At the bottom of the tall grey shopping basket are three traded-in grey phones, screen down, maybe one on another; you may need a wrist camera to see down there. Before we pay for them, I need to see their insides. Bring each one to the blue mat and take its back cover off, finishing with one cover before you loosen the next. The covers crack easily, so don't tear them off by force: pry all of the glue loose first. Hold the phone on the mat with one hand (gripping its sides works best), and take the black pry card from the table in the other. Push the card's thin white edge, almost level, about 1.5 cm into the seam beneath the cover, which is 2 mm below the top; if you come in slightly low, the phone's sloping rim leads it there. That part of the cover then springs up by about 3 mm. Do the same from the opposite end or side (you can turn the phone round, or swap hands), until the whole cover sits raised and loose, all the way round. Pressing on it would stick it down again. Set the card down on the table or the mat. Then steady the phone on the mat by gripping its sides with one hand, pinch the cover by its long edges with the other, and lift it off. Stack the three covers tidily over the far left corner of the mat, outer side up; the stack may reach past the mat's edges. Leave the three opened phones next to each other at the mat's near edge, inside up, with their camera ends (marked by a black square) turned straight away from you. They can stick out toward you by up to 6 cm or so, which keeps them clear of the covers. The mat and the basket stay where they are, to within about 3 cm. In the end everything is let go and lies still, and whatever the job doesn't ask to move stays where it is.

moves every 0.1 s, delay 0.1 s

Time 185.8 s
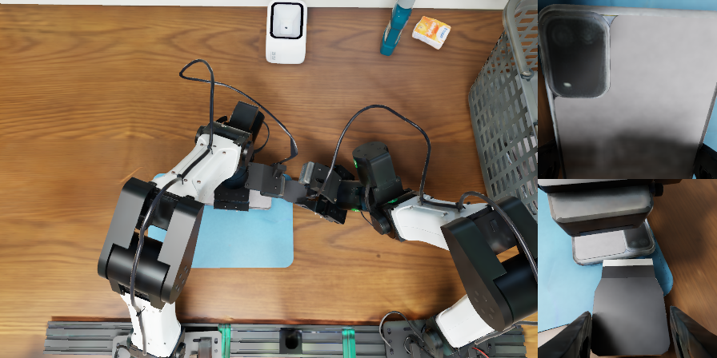C572 R514723314423560522525497597046 L482729317501600499493499400075

R502506497 L501502500
R501505498 L500502500
R501504499 L500502500
R501504499 L500502500
R501504499 L500502500
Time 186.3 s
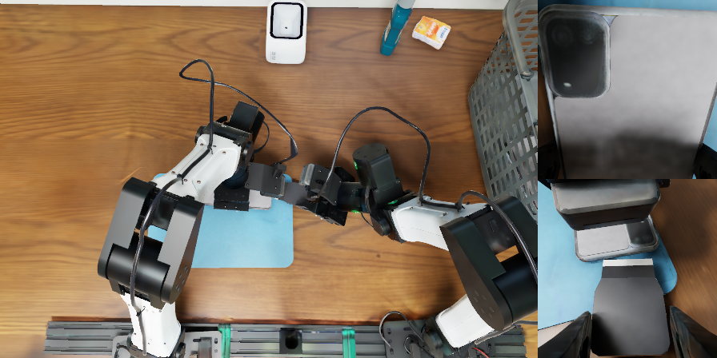C572 R514724313423561521525497597046 L482729317501600499493499400075

R501502500 L500502500
L500502500
L500502500
L500502500
R500500503 L501502500
R500500506 L501502500
R500500506 L500502500
